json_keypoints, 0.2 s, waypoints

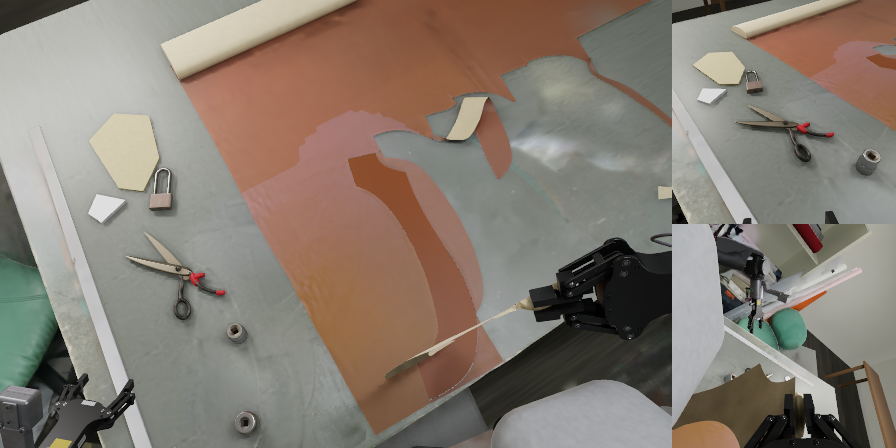R 192 9 566, 23 91 -35, 63 14 76, 9. L 359 533 146, 70 -38 -60, -48 -88 0, 70. Camera 154 210 959, 39 -14 -91, -34 -94 0
{"right": {"points": [163.9, -99.8, 608.6, 182.9, 6.8, 555.0, 201.1, 10.8, 577.0]}, "left": {"points": [274.9, 579.0, 218.5, 337.0, 493.2, 146.3, 380.3, 572.6, 145.9]}}

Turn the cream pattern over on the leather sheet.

{"right": {"points": [164.0, -100.0, 608.5, 185.8, 7.3, 558.3, 198.4, 10.0, 573.6]}}
